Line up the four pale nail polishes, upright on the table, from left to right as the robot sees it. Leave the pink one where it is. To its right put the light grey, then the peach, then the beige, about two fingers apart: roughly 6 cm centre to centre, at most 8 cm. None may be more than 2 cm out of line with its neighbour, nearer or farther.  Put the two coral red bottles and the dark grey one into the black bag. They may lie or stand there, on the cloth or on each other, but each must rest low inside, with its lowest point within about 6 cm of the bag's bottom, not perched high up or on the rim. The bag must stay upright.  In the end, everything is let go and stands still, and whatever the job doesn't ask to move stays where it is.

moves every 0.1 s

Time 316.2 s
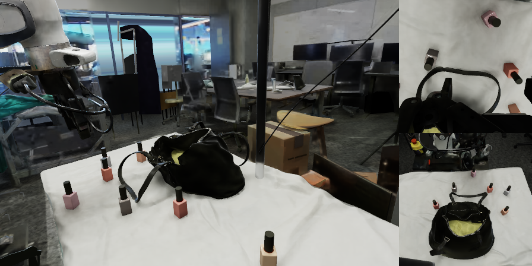C519 R421550391505599513431494572087e352441293

R497505512499501500463
R494509523499502501463
R492514537498503501467
R491516547498504501477
R493517551497505502487
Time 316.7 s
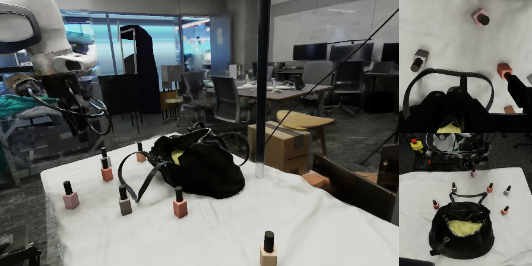C519 R417554398504599511432495573052e356441299

R494518552497505502500
R496518553497505501500
R497518554497505501500
R500513542498504501500
R500513542498504501500
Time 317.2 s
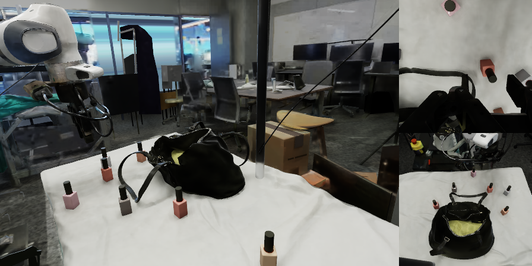C519 R413560414503600507436496576050e367440313

R500514544498505501500
R497515549498505501500
R498512540498504501500
R497513542498504501500
R496514543497505501500
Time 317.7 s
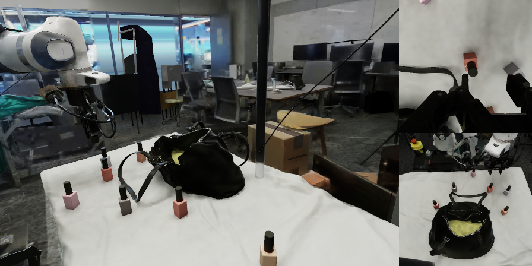C519 R411565427502600505439497579050e377443324

R494515548497505501500
R494512538497504501500
R494512537496504501500
R496511533496504501500
R497509532496504501500
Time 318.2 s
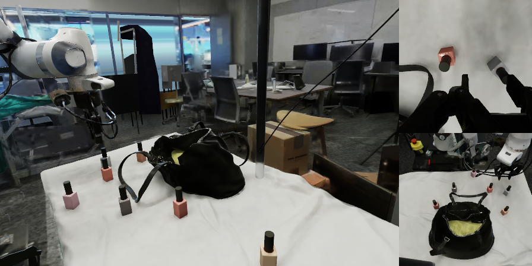C519 R408571439500600503442498582050e384448335

R497508529497503501500
R499505522497503500500
R501506518497502499500
R502505514497502499500
R502505512497502499500
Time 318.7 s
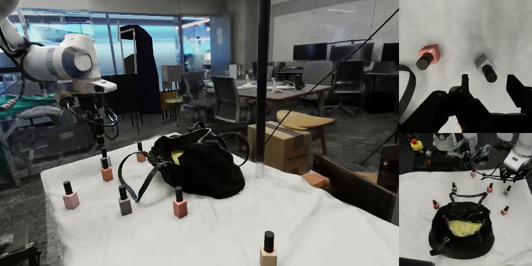C519 R406574446499600502444498583050e388452341

R503505511498502499500
R503505510498502498500
R503505509498501498500
R503505509498501498500
R503503507
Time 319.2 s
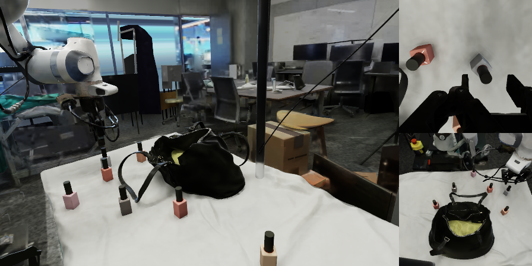C519 R405576448498600501444498583050e390454344

R504501506
R505499504
R505498503498502498500
R505498503498502498500
R505498502
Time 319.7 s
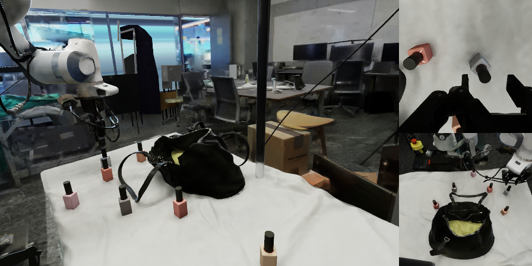C519 R405577449499600501445499583050e390455345

R504498502
R502499502
hold
hold
hold
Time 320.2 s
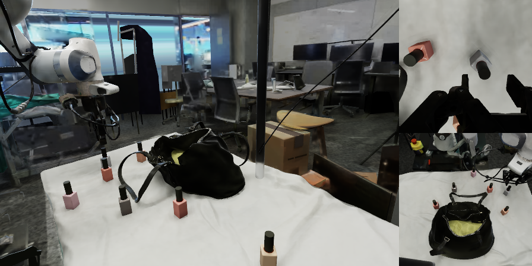C519 R406576450500600499445501584050e390456346

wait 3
R500508499
R500515499
R500519500
R500520501
R500518503
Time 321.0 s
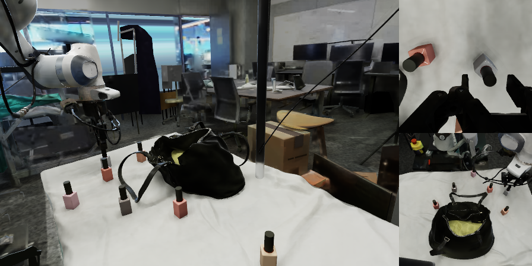C519 R406581449500600497445502584050e391457347

R500515504
R500512505503500500500
R500511505503500500500
R499511505503500500500
R499510505503500500500
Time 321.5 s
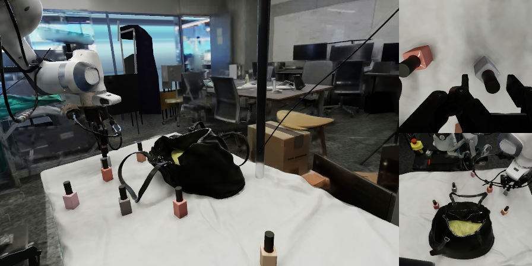C519 R406585449500600497445502584050e392459349

R499507504503500500500
R500504504503500499500
R500502504503500499500
R500501504503500499500
R500500504
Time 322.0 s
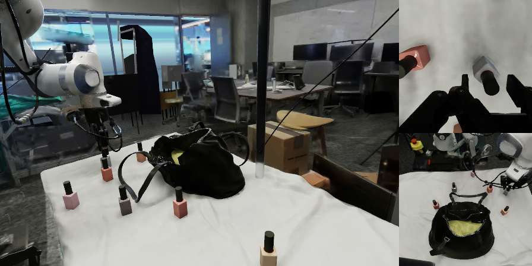C519 R406587450500600498445502584050e392460350

R500501502
hold
R499502498
R499501497
R499500498
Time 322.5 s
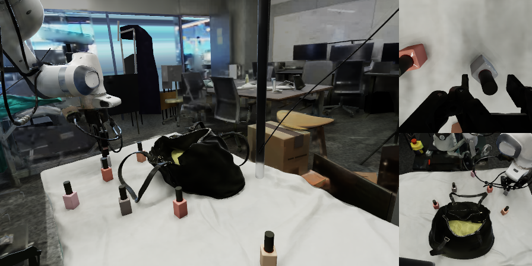C519 R406587450500600500445500584050e392460350

hold
R500498499
R500498499
R500498499
R500498499
R500498499500500500460
R500498499500500500460
R500498499500500500460
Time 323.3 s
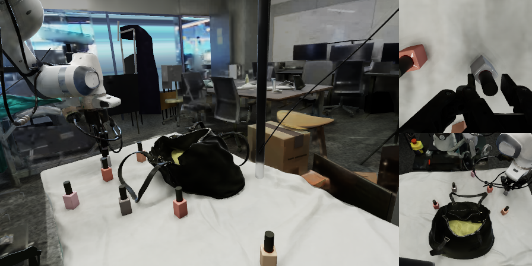C519 R406587450500600500445500584032e392460350

R500498499500500500463
R500498499500500500473
R500499499500500500483
R500499499500500500483
R500499499500500500483
R500486498
R501472496
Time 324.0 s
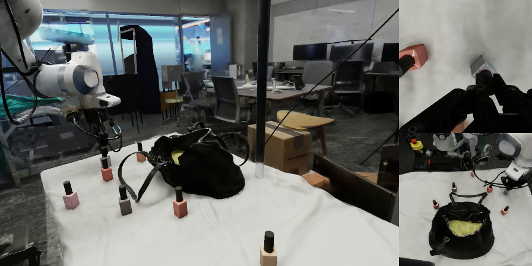C519 R406586450501600500445500584017e391458348

R501454486
R500441474
R500436457498499502490
R499437444498498503490
R499449439498498503490
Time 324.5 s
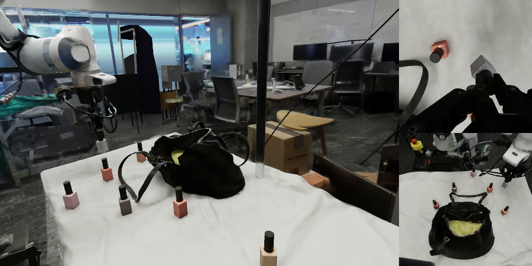C519 R409566441502600501447500585017e384449336

R498461440499498503490
R497471444499497502490
R495481457499497503490
R495484459499497503490
R496485458499497503490
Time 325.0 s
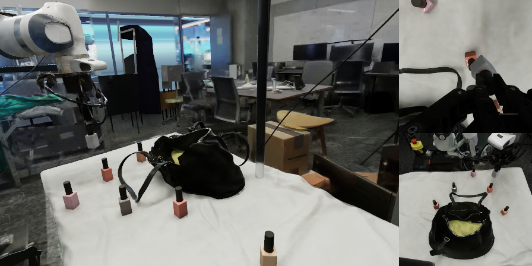C519 R410556424503600500447501585017e373442320

R498483454499497503490
R499485462499497503490
R499485460500497503490
R498485458500497503490
R499486454500497503490
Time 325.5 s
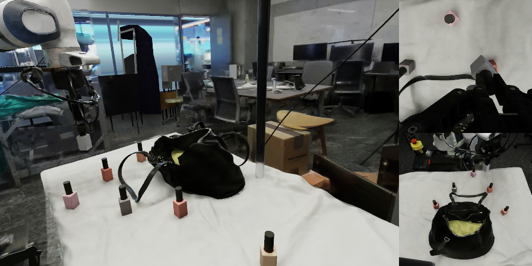C519 R411551410502600500447501585017e364440309

R498488462500497502490
R498493461500497502490
R497498459500497503490
R498503454500497503490
R498502464500497503490
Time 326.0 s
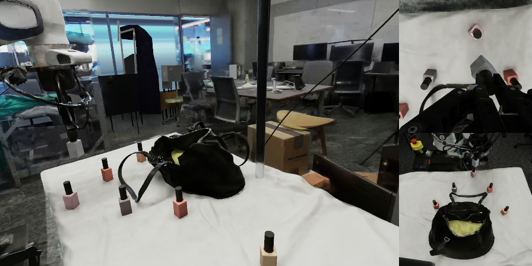C519 R413551394502600499447502585017e356440299

R498511467501497503490
R498519470501497503490
R499527470501497502490
R500523479502497502490
R501528485502497502490
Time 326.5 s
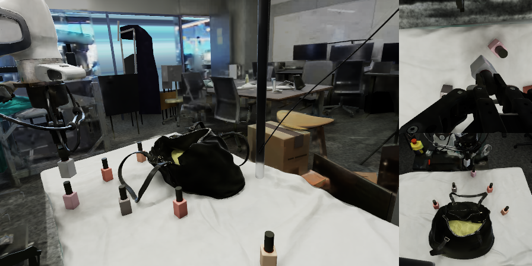C519 R413559381501600497447503585017e352442293

R501532490503497502490
R502539491503497501490
R502533495502497502490
R502535498501497502490
R502533503501498503490
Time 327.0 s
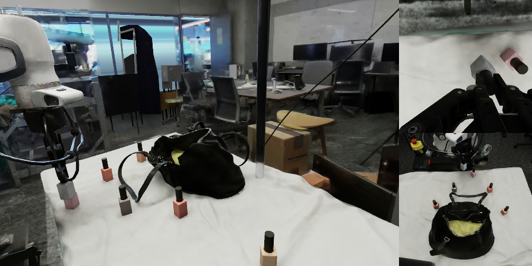C519 R412571376502600499447502585017e354441295

R503533505501498503490
R503531506501498503490
R503523507501497503490
R502520508500497502490
R502517508501497502490
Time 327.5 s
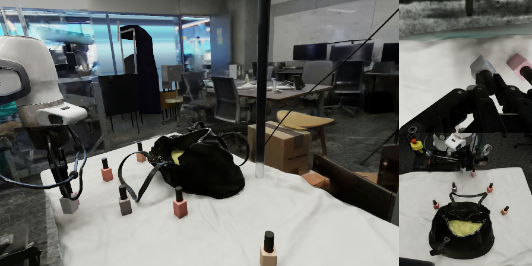C519 R413580375502600499447501585017e360440301

R502515508501497502490
R502515508500497502490
R502514508500497502490
R503514508500497501490
R503514508500497501490
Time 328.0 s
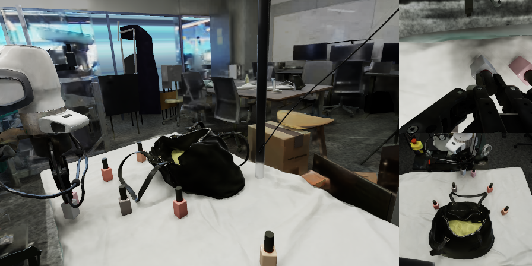C519 R412584375501600500447501585017e363440305

R503511507500497501490
R503509507500497501490
R503506507
R503504507500497501490
R503503507500497501490
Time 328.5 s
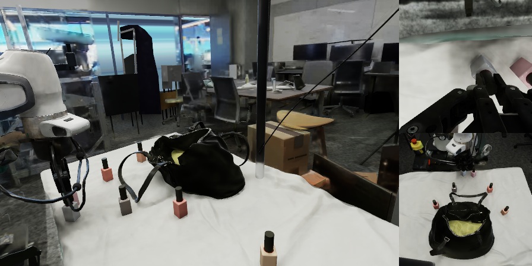C519 R412586375501600500447501585017e364440307

R503503507500497501490
R503503507
R502502507
R501501506
R500500505
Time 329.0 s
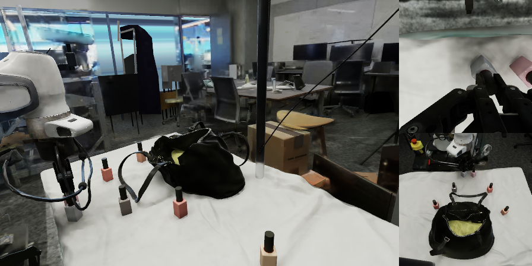C519 R413587377500600499445501583017e366440309

R500500502
R499499501
hold
R499499499
R499499498
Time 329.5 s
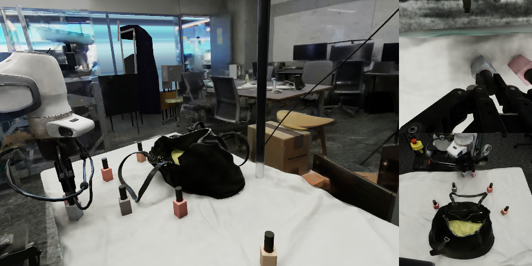C519 R413587377500600500445500583017e366440310

R499499498
R499499498
R499499498
R499499498
R499499498
R499499498500500500533
R499499498500500500533
R499499498500500500532
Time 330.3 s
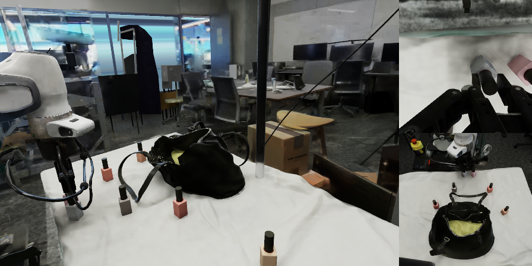C519 R413587377500600500445500583031e366440309

R499499498500500500523
R499487500500500500514
R499477501
R500463513
R502454526
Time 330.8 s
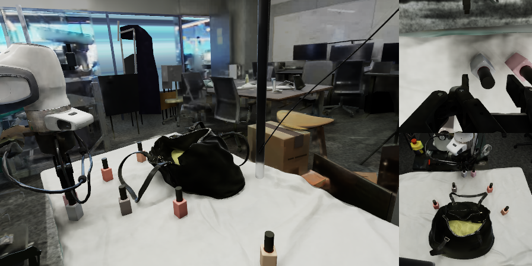C519 R413581378500600499445500583050e363440306

R502459539
R502469547
R501481547
R501494549
R503503552498502501500
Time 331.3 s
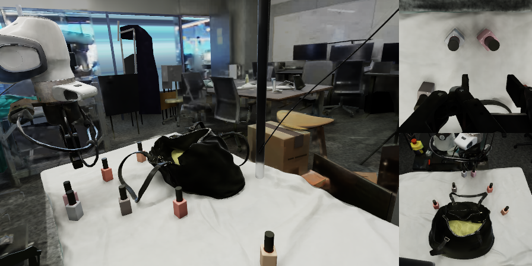C519 R414569393501600503443498582050e362440306

R505508552497502501500
R507512554497502501500
R508513555497503501500
R508513553497503501500
R508513549497503501500
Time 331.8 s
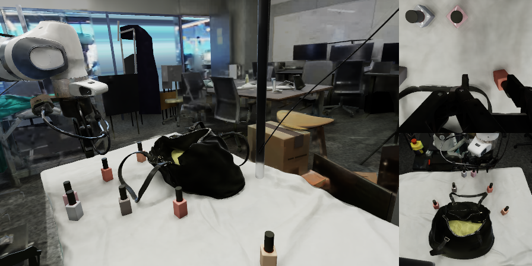C519 R414570409500600503443498582050e371441317

R508513543497502501500
R508512537497502500500
R507511532497502500500
R506510524497502500500
R505511520497503500500
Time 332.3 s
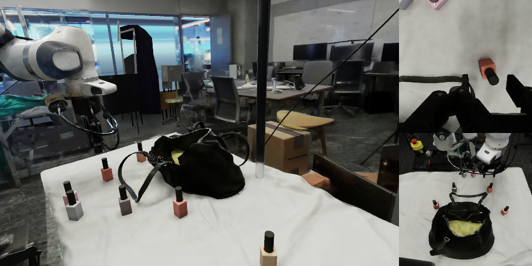C519 R415571420499600502443498582050e378443325

R505512517498503499500
R505513515498502499500
R504513515498502499500
R505513515498502499500
R505514516498502498500
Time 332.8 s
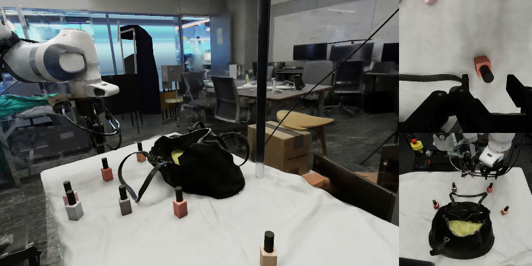C519 R415573423499600501443498582050e381445327

R505513514498502498500
R505511511498503499500
R505510509499503499500
R506508508499503499500
R505508507499502498500
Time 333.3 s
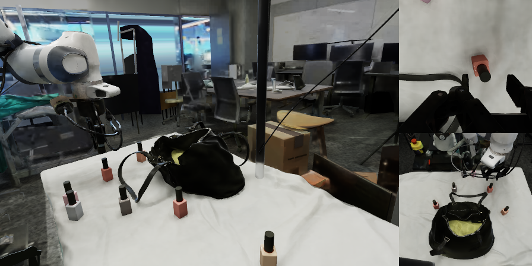C519 R415574424499600501443498582050e383446329

R505508507499502498500
R504508506
R503506505
R502503503
R502501502
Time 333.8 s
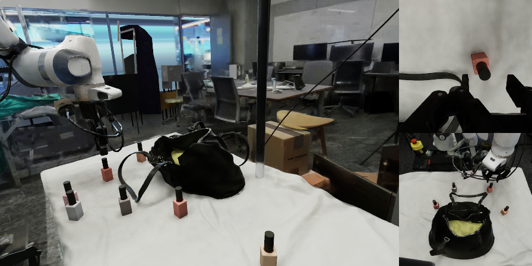C519 R416576426500600500445500583050e384447331

R502499500
R501498499
R501498499
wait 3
R500499499
R500499498
R499499498
R499507498
R499514498
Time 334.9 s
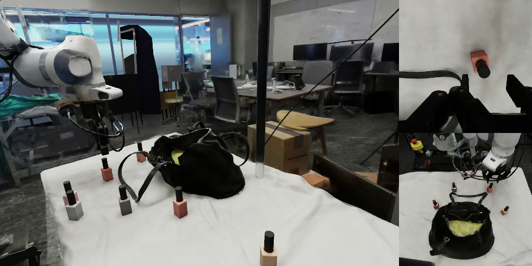C519 R417576427500600500444500583050e385447332

R499520498
R499523498
R499523499
R499521500
R499518501
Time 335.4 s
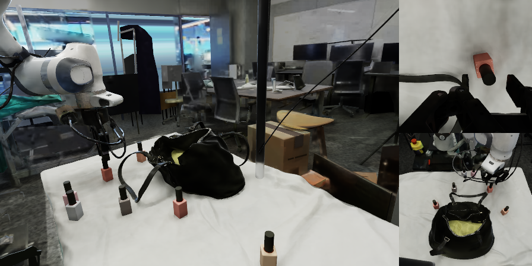C519 R417582426501600500444500583050e386448334

R498517501
R498516501
R498515501
R498512500
R499510500
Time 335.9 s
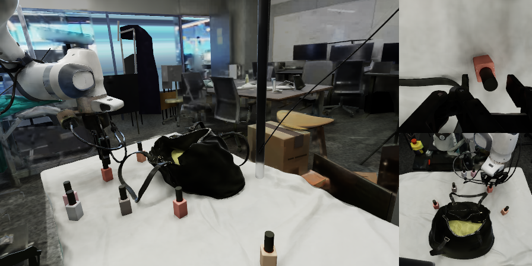C519 R417585426501600500444500583050e388449335

R499507500
R499506500
R499506500
R499506500
R499506500
R499504500
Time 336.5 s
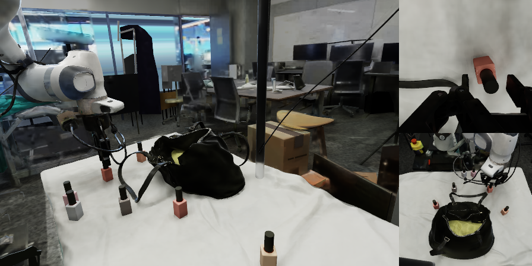C519 R417586426500600500444500583050e389450336

R499503500
hold
hold
hold
hold
R500498500500500500460
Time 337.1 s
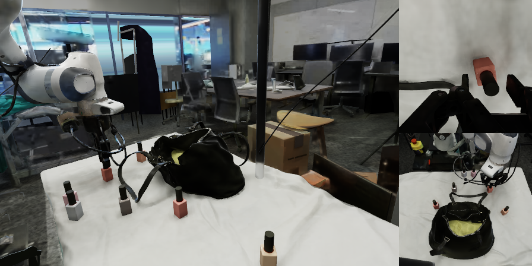C519 R416587426500600500445500583048e389450336

R500498500500500500460
R500498500500500500460
R500498500500500500464
R500498500500500500474
R500498500500500500482
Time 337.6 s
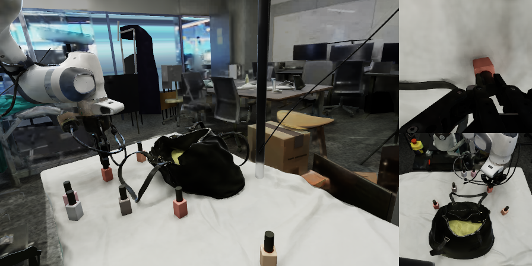C519 R416587426500600500445500583017e389450336

R500498500500500500483
R500498500500500500483
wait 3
R500486500
R500474500
R500455499498500500490
R500440497497500500490
R507430497496499500490
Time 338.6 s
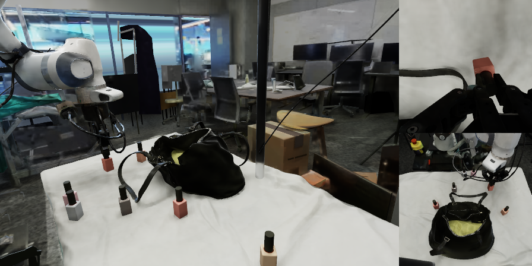C519 R418575427503600500446502584017e385447332

R515427497496498500490
R525441496496497501490
R533458496496497502490
R538472496496498503490
R528488497496498503490
